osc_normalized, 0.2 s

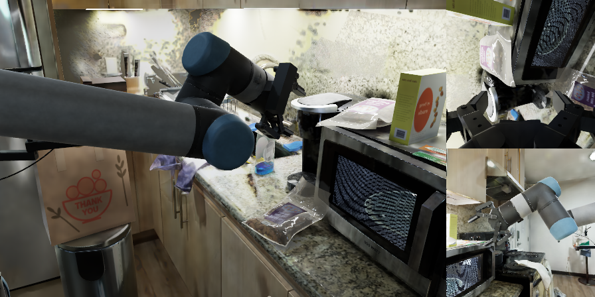R 639 262 363, 80 32 -51, -42 -31 -85, 85. Camera 262 -442 580, 27 89 -36, 96 -29 0

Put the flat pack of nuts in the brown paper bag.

[0.000, 0.000, 0.000, 0.007, -0.002, 0.000, -1.00]
